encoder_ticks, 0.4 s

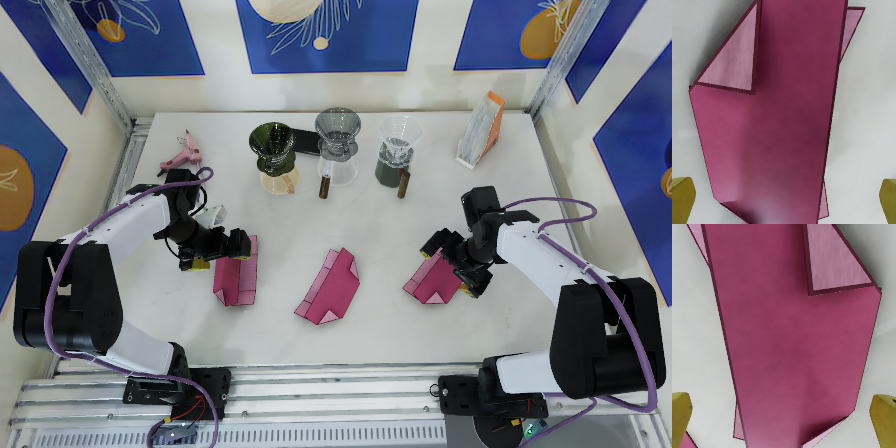R joints 9 81 46 -45 -12 48, 247 -236 50, 13 23 -97, -61 -75 -26, 92. L joints -1 88 53 -53 20 -7, 253 243 60, 2 -34 -94, 10 -93 34, 92. Camera -124 -14 851, 52 2 -86, 3 -100 -1
2146,2975,2568,1540,1915,2599,92,2037,3050,2656,1441,2273,1973,92

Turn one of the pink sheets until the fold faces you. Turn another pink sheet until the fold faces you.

2126,2990,2525,1622,1908,2572,93,2048,3087,2616,1515,2273,1993,93
